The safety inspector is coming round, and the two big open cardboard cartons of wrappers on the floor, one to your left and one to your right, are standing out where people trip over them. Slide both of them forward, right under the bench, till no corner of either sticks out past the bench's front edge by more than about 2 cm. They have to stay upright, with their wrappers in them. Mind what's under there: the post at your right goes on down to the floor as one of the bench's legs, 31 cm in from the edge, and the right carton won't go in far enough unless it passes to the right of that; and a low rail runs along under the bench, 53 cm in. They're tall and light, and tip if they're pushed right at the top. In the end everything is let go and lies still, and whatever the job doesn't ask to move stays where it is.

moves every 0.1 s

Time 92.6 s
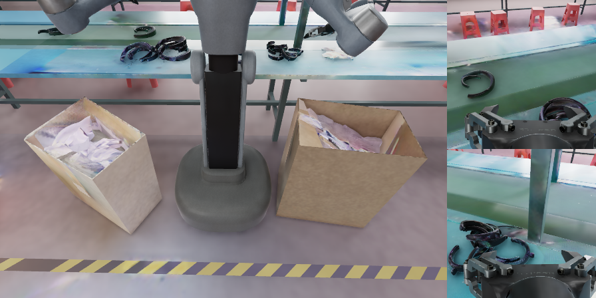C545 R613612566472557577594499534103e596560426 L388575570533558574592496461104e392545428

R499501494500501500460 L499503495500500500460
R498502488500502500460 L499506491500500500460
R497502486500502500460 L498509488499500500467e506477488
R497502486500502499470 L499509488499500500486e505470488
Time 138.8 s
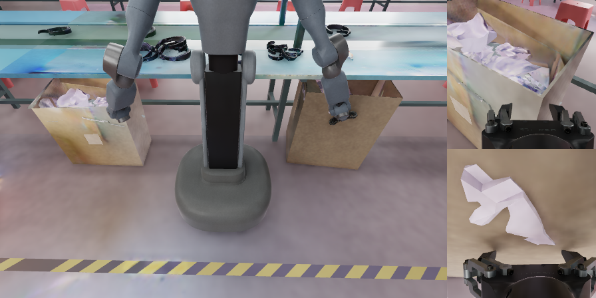C545 R684723528552570550583446488104e600592476 L347702529462557573584489553061e417586440

R498492491 L502493491500500500540
R497491487 L503491488500500500532
R496493483 L504491489500500500513
R496496482 L503492491
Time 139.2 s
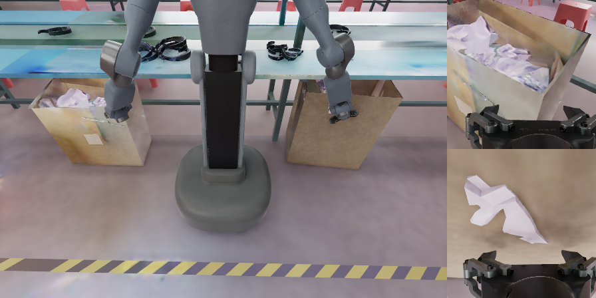C545 R682718527552568551583446488104e601589466 L348698525462557573585490552102e418582435

R497495482 L503492491
R497494481 L503492489
R497494480 L504492488
R496494480 L504491489
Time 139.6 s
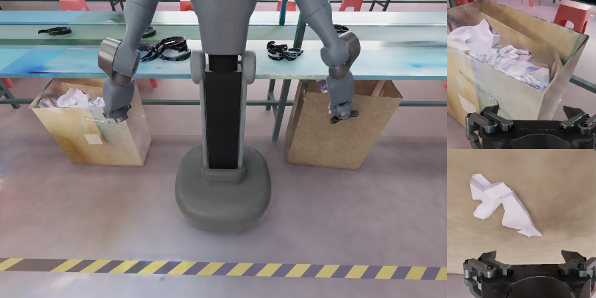C545 R681715522552568551583446488104e602585459 L349695521462557573585490552102e419579431

R497494481 L503491490
R497495481 L503491490
R497494481 L504491490
R497494480 L504491489e498487490
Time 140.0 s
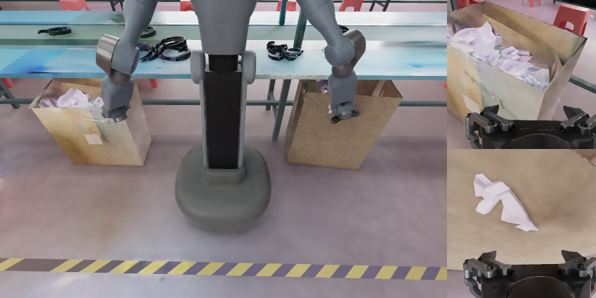C545 R679711518552568551583446488104e603581453 L350691517462557573584490553102e420575428

R497494480 L504490489e497486490
R497495480 L504492490
R497494480 L504492491
R497494480 L504491490
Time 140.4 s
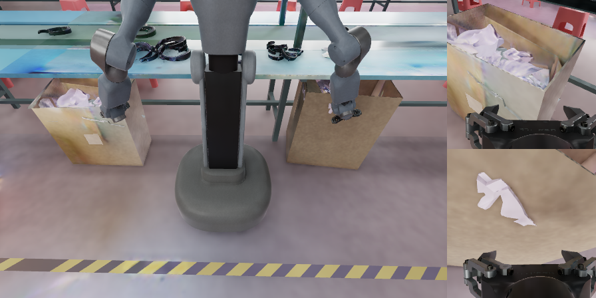C545 R678708514552568551583446488104e603577448 L351688512462557572584490553102e420570424

R497494480 L504491489
R497494480 L504491489
R498494480 L504491490
R499497485 L502495494e497491496
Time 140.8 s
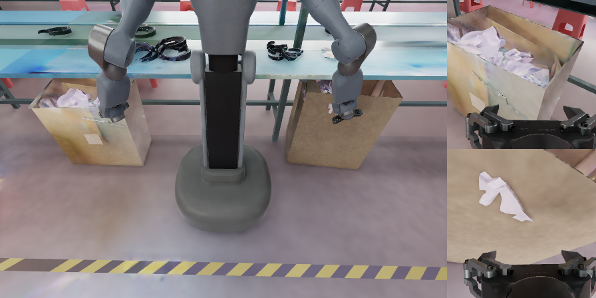C545 R676705510552568551583446488104e603573443 L352685508462557572584490553102e421567421

R501501489 L501498499e495495499
R501502491
R502503491
R502503491
R502503490
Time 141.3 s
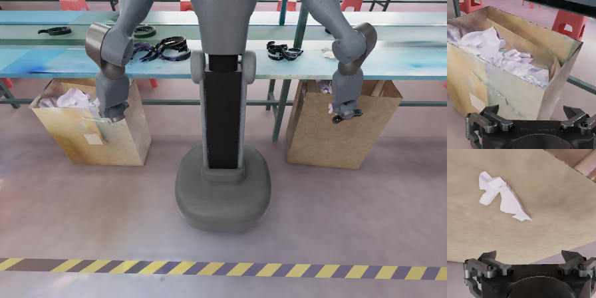C545 R676705509552569551583446488104e603573443 L352684508462557573584489553102e420566421

R501502492
R501502494
R500501497
hold
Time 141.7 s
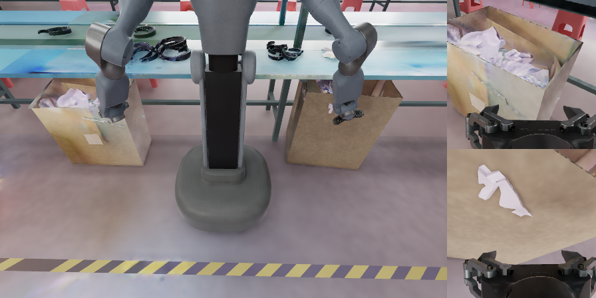C545 R677705508552569550583446488104e603573443 L352684508462557573584489553102e420566421

hold
hold
hold
hold
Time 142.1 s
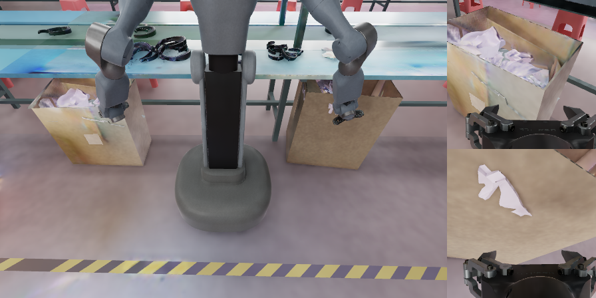C545 R677705507552569550583446488104e603573443 L352684508462557573584489553102e420566421

hold
hold
hold
hold
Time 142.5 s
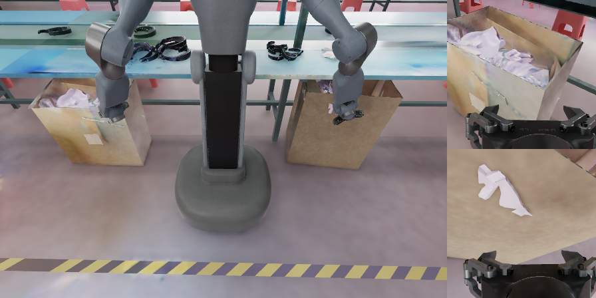C545 R677705507552569550583446488104e603573443 L352684508462557573584489553102e420566421

hold
hold
hold
hold
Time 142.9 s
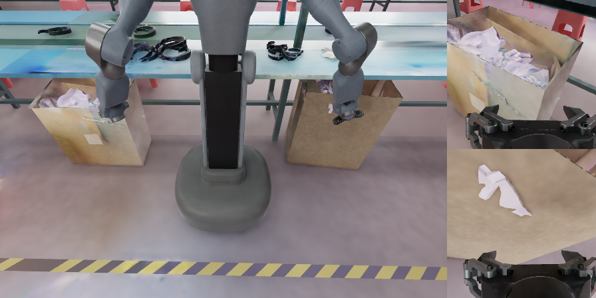C545 R676705508552569550583446488104e603573443 L352684508462557573584489553102e420566421

done
